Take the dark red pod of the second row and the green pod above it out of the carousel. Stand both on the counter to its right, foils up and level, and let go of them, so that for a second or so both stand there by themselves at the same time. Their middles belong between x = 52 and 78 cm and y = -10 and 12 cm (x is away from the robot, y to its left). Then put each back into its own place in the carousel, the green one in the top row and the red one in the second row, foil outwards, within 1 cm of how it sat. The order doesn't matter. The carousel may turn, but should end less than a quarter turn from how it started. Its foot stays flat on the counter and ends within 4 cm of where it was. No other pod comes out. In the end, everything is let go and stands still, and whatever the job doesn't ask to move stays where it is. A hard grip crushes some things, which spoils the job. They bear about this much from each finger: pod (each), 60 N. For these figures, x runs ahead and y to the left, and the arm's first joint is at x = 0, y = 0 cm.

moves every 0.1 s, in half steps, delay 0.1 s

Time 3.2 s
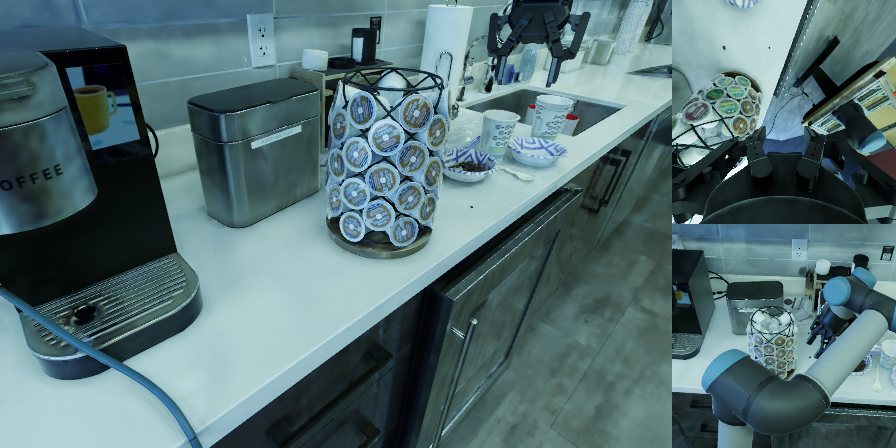C532 R571534407481585450590494456060

R479510524488504503500
R479508524488504503500
R479508524488504503500
R479508524488504503500
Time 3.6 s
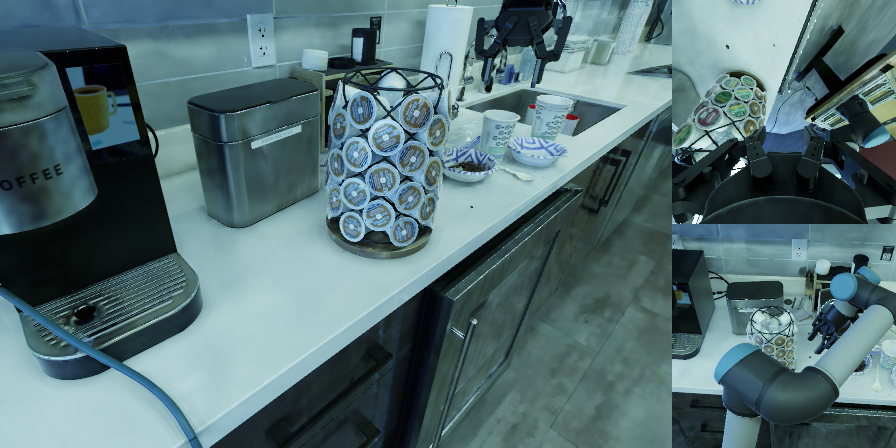C532 R568535411478581445589493454060

R479510524488504503500
R479508524488504503500
R479510524488504503500
R479508524486504504500
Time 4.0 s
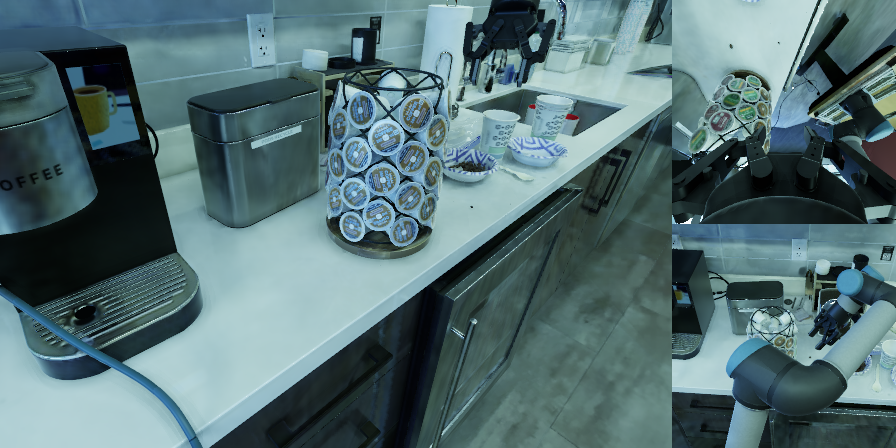C532 R565536416476576440587491452060

R478510522486504504500
R480508521488504503500
R480510521489504504500
R478508522489504504500
